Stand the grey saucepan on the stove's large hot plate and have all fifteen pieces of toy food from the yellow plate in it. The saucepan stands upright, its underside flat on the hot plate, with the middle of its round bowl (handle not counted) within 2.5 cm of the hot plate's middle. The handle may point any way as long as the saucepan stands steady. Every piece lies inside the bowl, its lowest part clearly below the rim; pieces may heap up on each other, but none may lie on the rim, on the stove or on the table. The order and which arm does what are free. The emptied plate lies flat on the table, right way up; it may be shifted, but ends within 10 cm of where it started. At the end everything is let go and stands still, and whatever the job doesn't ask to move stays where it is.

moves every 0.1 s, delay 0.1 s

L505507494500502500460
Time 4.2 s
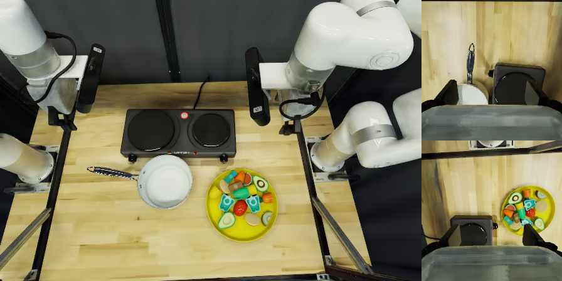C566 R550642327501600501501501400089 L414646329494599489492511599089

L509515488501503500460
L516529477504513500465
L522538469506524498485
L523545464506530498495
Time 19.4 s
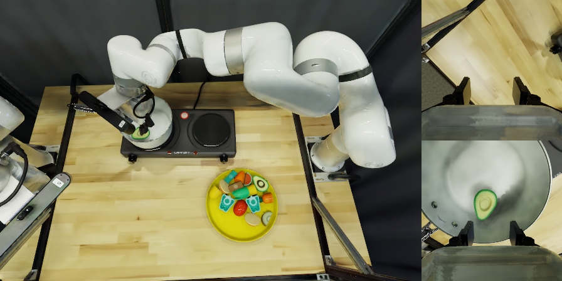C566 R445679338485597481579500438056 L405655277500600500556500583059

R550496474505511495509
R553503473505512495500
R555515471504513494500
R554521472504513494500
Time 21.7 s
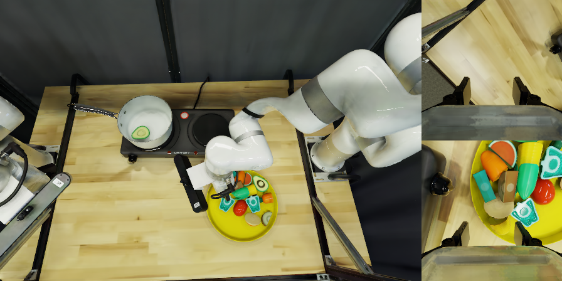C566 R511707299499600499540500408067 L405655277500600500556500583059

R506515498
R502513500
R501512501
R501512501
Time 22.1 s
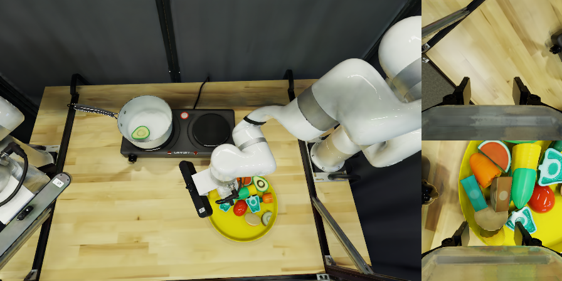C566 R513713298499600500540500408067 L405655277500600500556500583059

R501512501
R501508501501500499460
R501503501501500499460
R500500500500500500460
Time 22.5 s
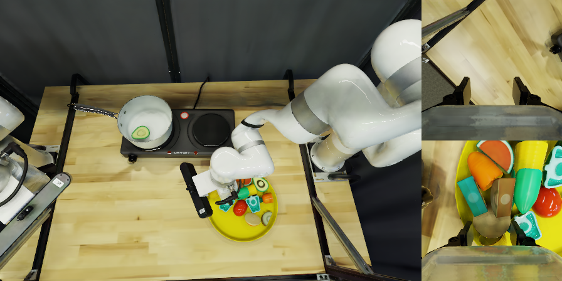C566 R513717298500600500540500408054 L405655277500600500556500583059

R500500500500500500460
R500500500500500500460
R500500500500500500460
R500491500
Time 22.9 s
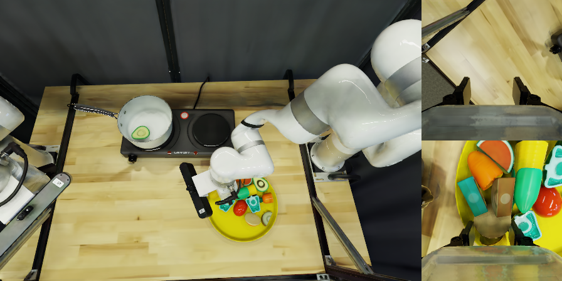C566 R513717298500600500540500408052 L405655277500600500556500583059

R500482500
R498468499
R498458499
R489456505
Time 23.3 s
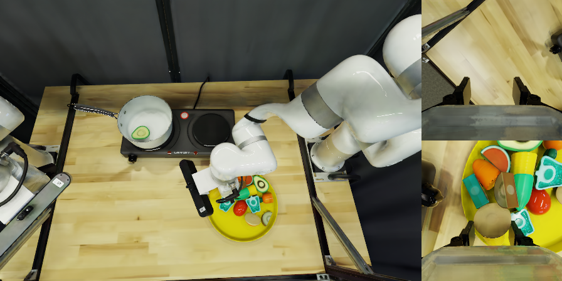C566 R514708298501600501540500408052 L405655277500600500556500583059

R482459513
R470461526499503501490
R460462535499505501490
R455466539500507501490
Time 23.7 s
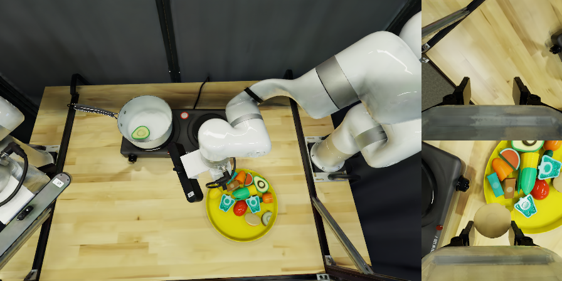C566 R506691306501600500538500408052 L405655277500600500556500583059

R455470540500508501490
R454472541500507501490
R454474542500507501490
R452478543500507501490
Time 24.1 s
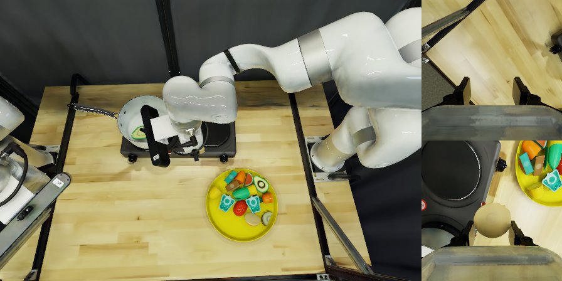C566 R487678324501600500528500404052 L405655277500600500556500583059

R452481544500507500490
R453491543500507500490
R454499542500507501490
R466517532500504500490
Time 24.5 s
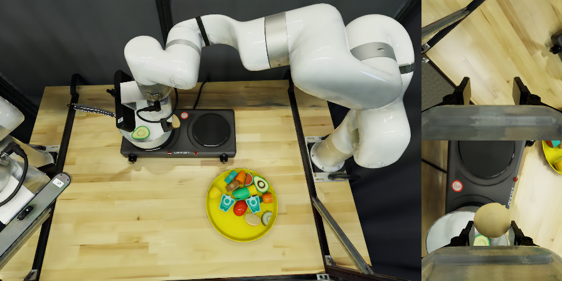C566 R468671342501600500518500402052 L405655277500600500556500583059

R474529523500502500490
R488544511
R497551504
R504543500
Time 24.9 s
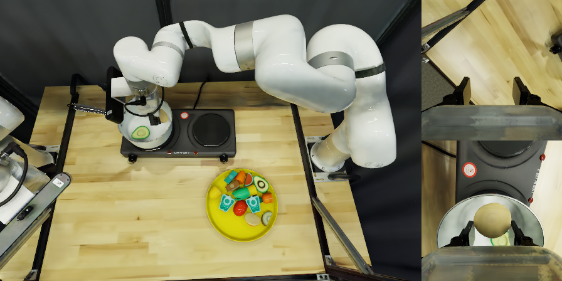C566 R458684350499600500515500401052 L405655277500600500556500583059

R503530500
R501519500
R502515500
R501508500500500500514
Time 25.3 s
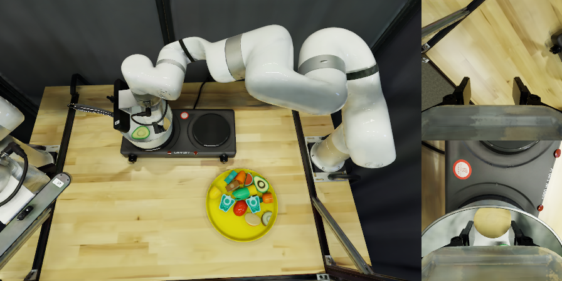C566 R459695350500600500515500401052 L405655277500600500556500583059

R501504500500500500511
R501502500500500500509
hold
hold
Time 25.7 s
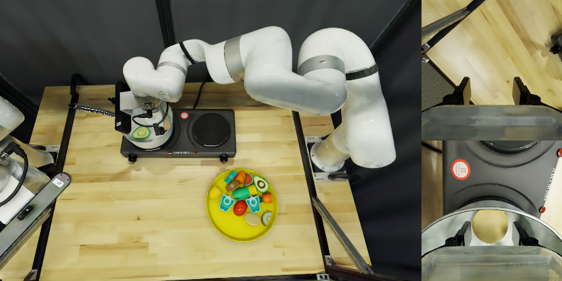C566 R459697350500600500515500401061 L405655277500600500556500583059

hold
hold
hold
hold
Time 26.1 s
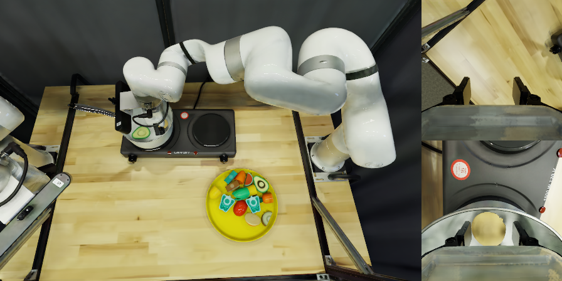C566 R459697350500600500515500401061 L405655277500600500556500583059

R500490500
R500480500
R499465499
R501456498
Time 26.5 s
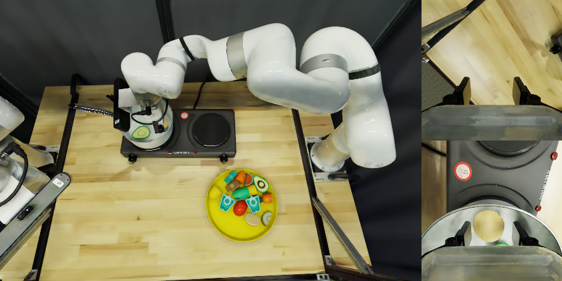C566 R460692350501600500515500401061 L405655277500600500556500583059

R509460487500498501500
R518470477500497501500
R531487464500487500500
R539499456500478500500
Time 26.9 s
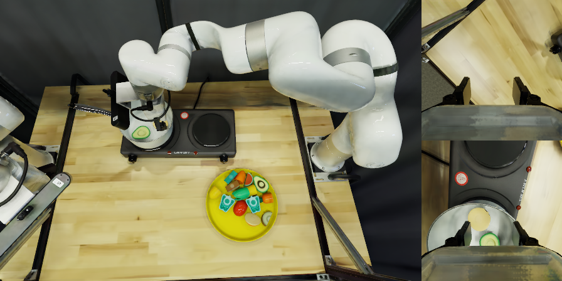C566 R467678341500600500525500403061 L405655277500600500556500583059

R545509452500475499500
R546513453500473500500
R546518453500473499500
R546520454500473499500
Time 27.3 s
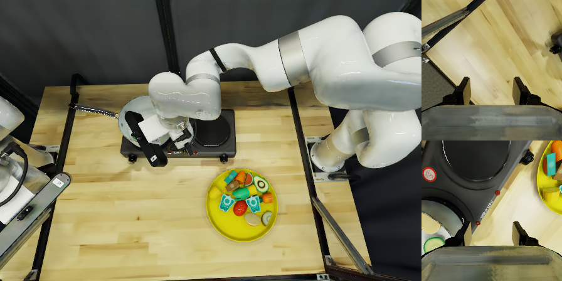C566 R483682323500600500558500419061 L405655277500600500556500583059

R544522454500472500500
R544523455500472499500
R542523458500476499500
R539521460500479499500
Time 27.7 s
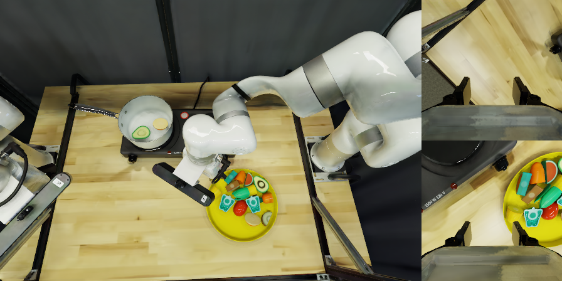C566 R501692303500600500587500450061 L405655277500600500556500583059

R530516470500488499500
R520511480500496500500
R510505491
R504502498
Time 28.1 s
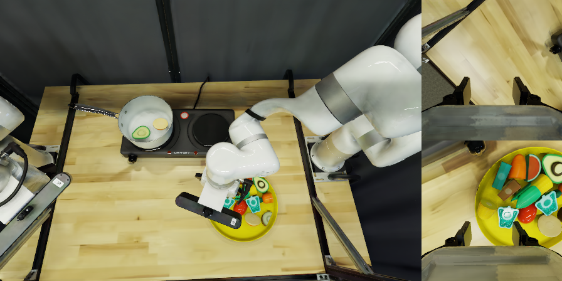C566 R511697292500600500593500464061 L405655277500600500556500583059

hold
hold
R506502494
R512503489
R524507479
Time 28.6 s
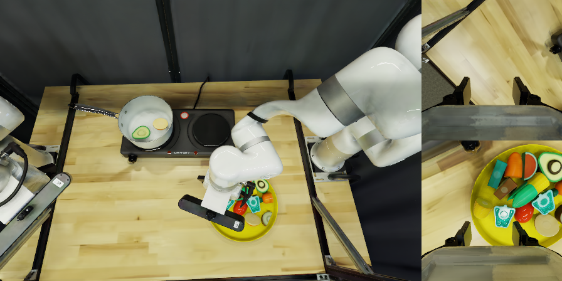C566 R514698290500600500593500464061 L405655277500600500556500583059

R532510471
R539513465
R543514462
R537517469
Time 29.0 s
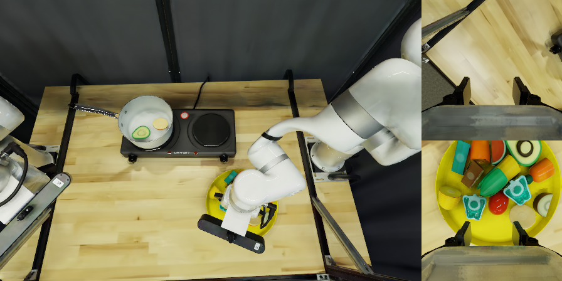C566 R528703276500600499593500463061 L405655277500600500556500583059

R529520476
R517519488
R507516497
R502512500
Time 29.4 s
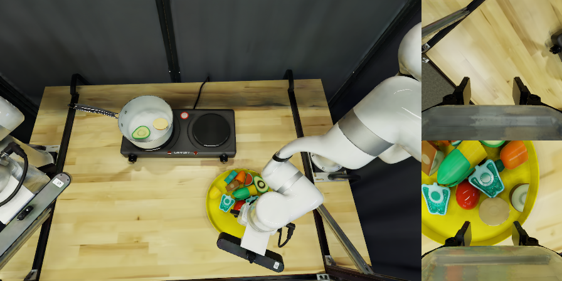C566 R537710268500600499593500464061 L405655277500600500556500583059

R502510501
R501509500
R501509500
R501509501
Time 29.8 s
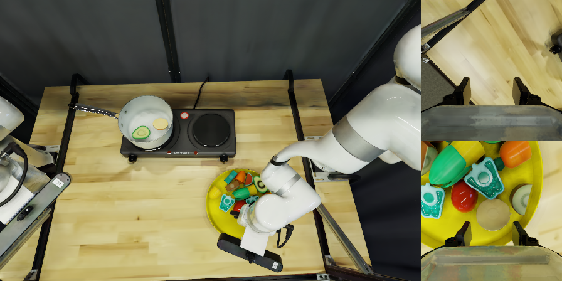C566 R538713268500600499593500464061 L405655277500600500556500583059

R501509501
R501509501
R501509501
R501506501501500499460
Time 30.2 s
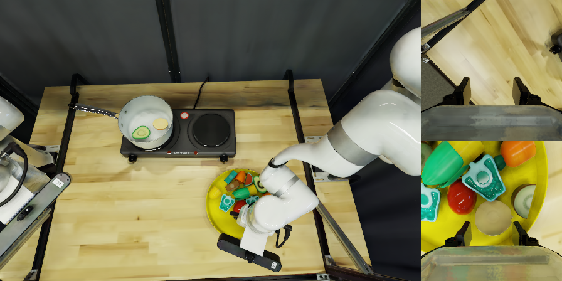C566 R538717268500600499593500465061 L405655277500600500556500583059

R501503501501501499460
R499501499500501500460
R500501500500500500460
R501501500500500500460
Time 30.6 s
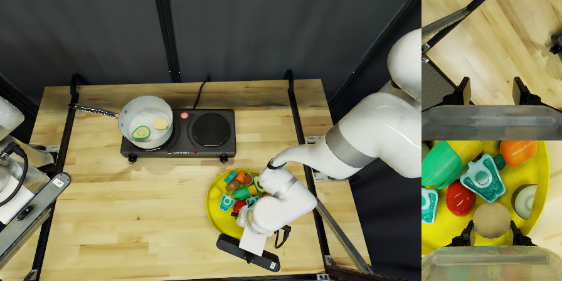C566 R538718268500600500593500464049 L405655277500600500556500583059

R501501501500500500460
R501492501
R501482501
R498469499
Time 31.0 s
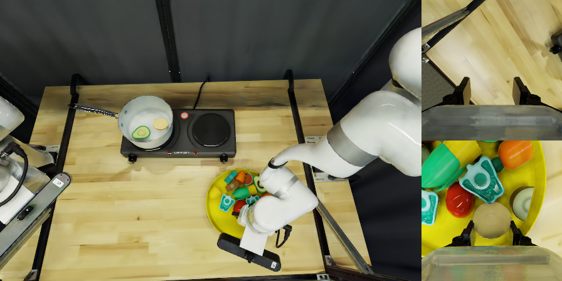C566 R538716268501600501593499464049 L405655277500600500556500583059

R497461498
R484461508
R473465519
R462470531499499501490
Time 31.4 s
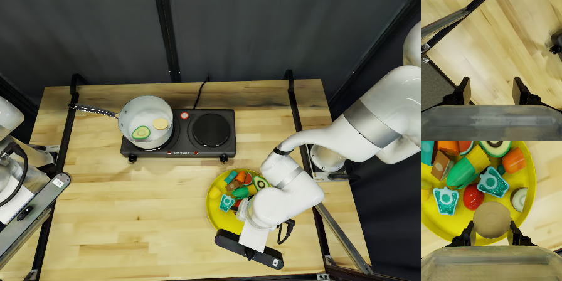C566 R533700273501600501593499465048 L405655277500600500556500583059

R454474539499498502490
R452478542500498502490
R452480542500497502490
R451481542500497502490
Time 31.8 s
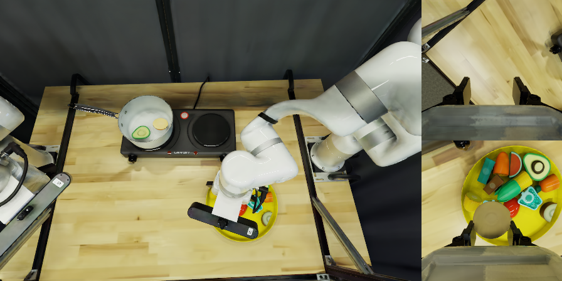C566 R516691288499600501595501470048 L405655277500600500556500583059

R452481543500497501490
R452481543500497501490
R451481543500497502490
R450483543501497502490
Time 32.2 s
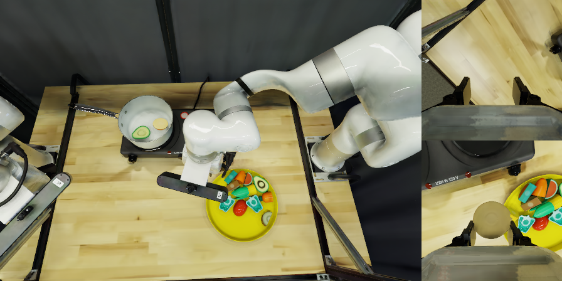C566 R496683307498600501597502476048 L405655277500600500556500583059

R450484544501497501490
R450487544500496501490
R450488544500496502490
R450492545500497502490
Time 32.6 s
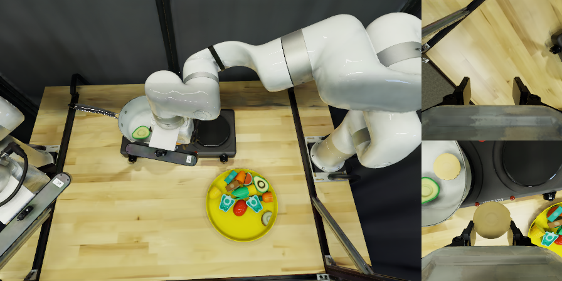C566 R475676326496600501598504483048 L405655277500600500556500583059

R449495545500497502490
R450500545500497501490
R450504544500497501490
R458514536
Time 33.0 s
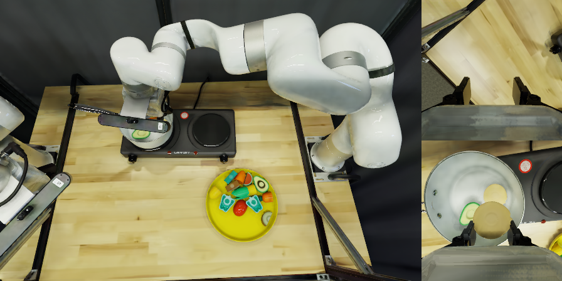C566 R454674345494600501599506489048 L405655277500600500556500583059

R467523528
R481535516
R490544508
R498539502
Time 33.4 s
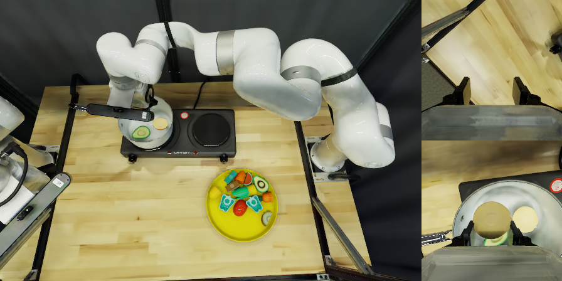C566 R442684355493600501599508489048 L405655277500600500556500583059

R501530501
R501519500
R501514500
R500507500500500500514
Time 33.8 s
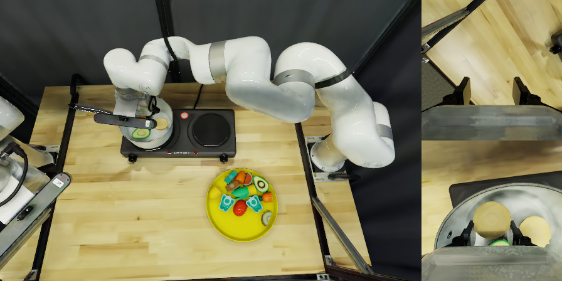C566 R442695356493600501599507489048 L405655277500600500556500583059

R501503500500500500511
R500501500500500500509
hold
hold
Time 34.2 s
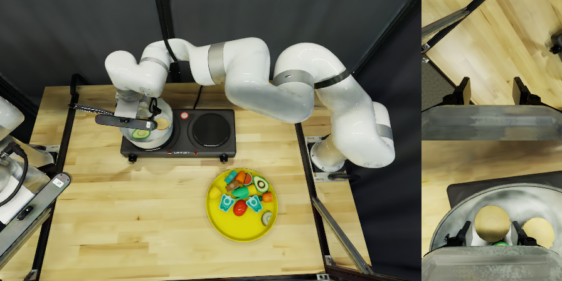C566 R442697356493600501599507489058 L405655277500600500556500583059

hold
hold
hold
R500490500
